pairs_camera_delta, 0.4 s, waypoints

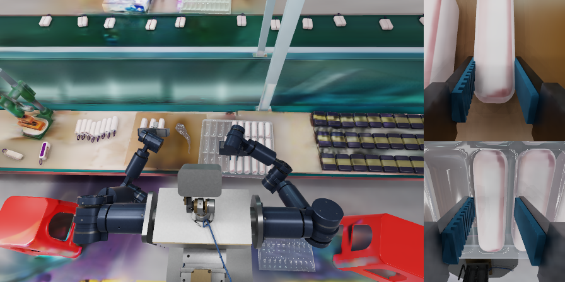R 120 97 1276, 2 47 88, 100 5 -5, 32. L -319 -67 1414, 4 -14 99, 100 3 -4, 27. Camera 1243, -2 -47 -88

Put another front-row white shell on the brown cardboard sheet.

R: position x=-1 y=+3 z=+4 rotation rx=-0.4 ry=+0.1 rz=+0.1 grip=-1 | L: position x=-1 y=+2 z=+1 rotation rx=-0.2 ry=+0.0 rz=+0.0 grip=+18
